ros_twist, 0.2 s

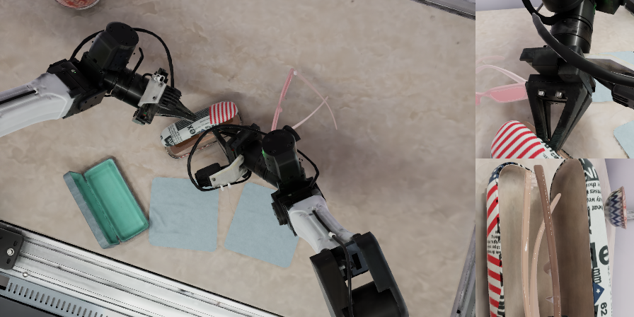R 346 4 48, 29 86 -42, 38 30 87, 3. L 345 59 116, -9 -94 -32, -100 10 -1, 0. Camera 165 -94 1125, 13 4 -99, 31 -95 0

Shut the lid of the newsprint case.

right_twist: {linear: {x: 0.001, y: 0.000, z: 0.002}, angular: {x: 0.01, y: -0.01, z: 0.00}}
right_gripper: {position: 0.000}
left_twist: {linear: {x: 0.000, y: 0.000, z: 0.000}, angular: {x: 0.00, y: 0.00, z: 0.00}}
left_gripper: {position: 0.000}
